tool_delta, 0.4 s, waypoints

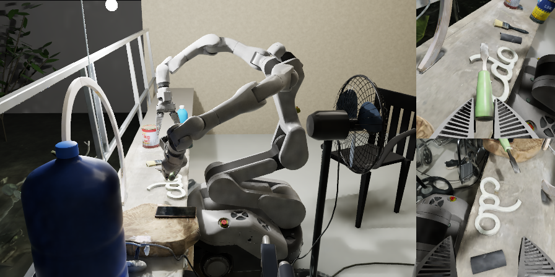R -208 647 1870, 12 87 -48, -97 0 -25, 107. L -165 711 1475, -18 77 62, 84 -21 51, 30. Camera 877, 0 34 94, 100 0 0

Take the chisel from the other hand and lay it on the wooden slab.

R500500500500500500501 L418432420539505465470
